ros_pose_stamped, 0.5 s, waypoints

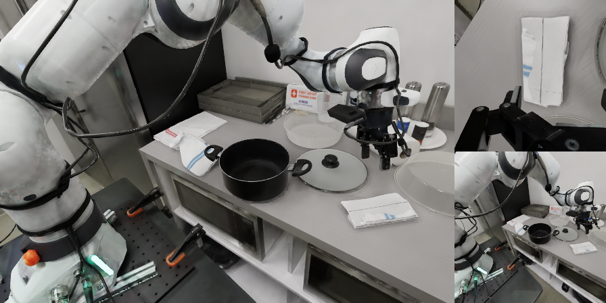R 662 -324 147, -15 -22 -96, 64 72 -26, 84. Camera 33 -464 609, 53 64 -56, 71 -69 -12
pose: {position: {x: 0.6618, y: -0.3238, z: 0.1474}, orientation: {x: -0.349, y: -0.928, z: 0.130, w: 0.032}}
gripper: {position: 0.0844}

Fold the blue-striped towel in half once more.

finished: true
